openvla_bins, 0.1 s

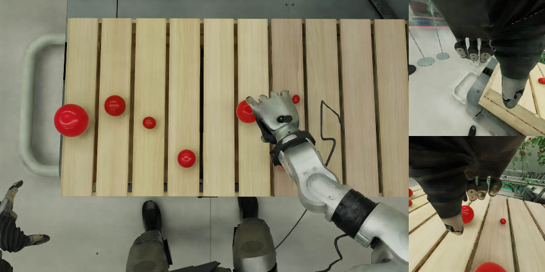R 109 -29 770, -1 14 99, 37 92 -13, 63, tips -13 -67 137, -14 -150 137, 3 -89 86, 15 -87 85, 32 -94 83. L -312 145 716, 41 3 91, -47 -85 24, 93, tips -9 50 135, -13 165 126, 9 88 86, 22 90 84, 38 96 78. Camera 1105, 1 -12 -99

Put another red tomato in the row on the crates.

126 126 129 128 128 127 184 128 128 128 128 128 128 128 128 128 128 128 128 128 128 128 128 128 128 128 128 128 255 128 128 128 128 128 128 128 128 128 128 128 128 128 128 128
